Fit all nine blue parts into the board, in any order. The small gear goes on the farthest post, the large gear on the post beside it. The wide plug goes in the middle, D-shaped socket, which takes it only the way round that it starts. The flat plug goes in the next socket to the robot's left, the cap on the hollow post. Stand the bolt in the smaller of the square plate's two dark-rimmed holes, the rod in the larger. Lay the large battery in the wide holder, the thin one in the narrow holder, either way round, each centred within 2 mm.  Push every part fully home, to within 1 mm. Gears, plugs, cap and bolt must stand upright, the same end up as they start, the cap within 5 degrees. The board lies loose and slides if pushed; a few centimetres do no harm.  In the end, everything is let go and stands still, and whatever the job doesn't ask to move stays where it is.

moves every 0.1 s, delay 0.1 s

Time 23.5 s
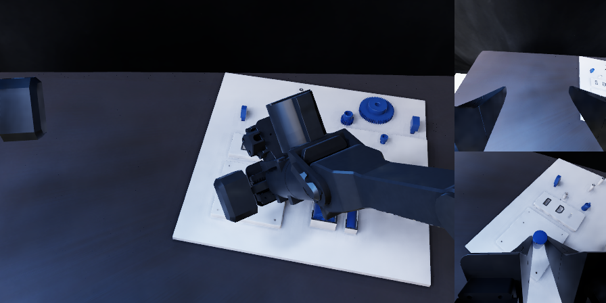C550 R511665375468575558588501547012 L428611361492563577600501509086

R492518497
R499511500
R500504500
hold
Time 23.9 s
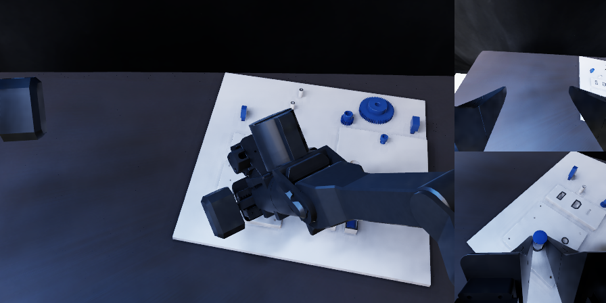C550 R507671373467575557587500549012 L428611361492563577600501509086

hold
R500501500
R501503499500499500490
R500504499
R500504500
R500504500
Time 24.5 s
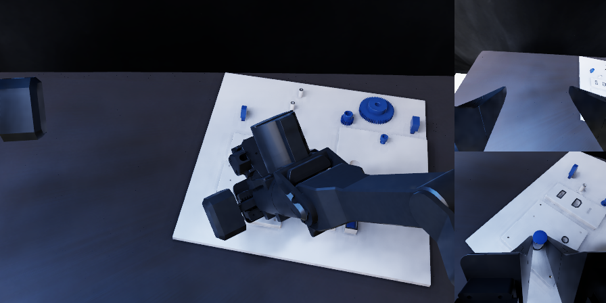C550 R507672373467575557587500550012 L428611361492563577600501509086

R500504500
R501503500
hold
hold
